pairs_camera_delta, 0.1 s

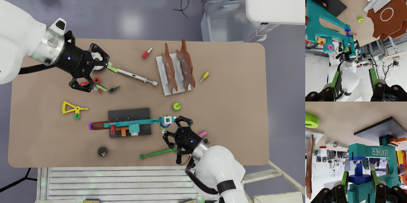R 53 86 893, -70 -51 50, -64 76 -11, 43. L -137 -69 671, 66 36 66, 49 -87 -1, 53. Camera 1020, 6 -8 -99

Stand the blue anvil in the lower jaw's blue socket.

R: position x=-2 y=-6 z=+2 rotation rx=+0.1 ry=+0.4 rz=+0.3 grip=-40 | L: position x=+0 y=+0 z=+0 grip=+1
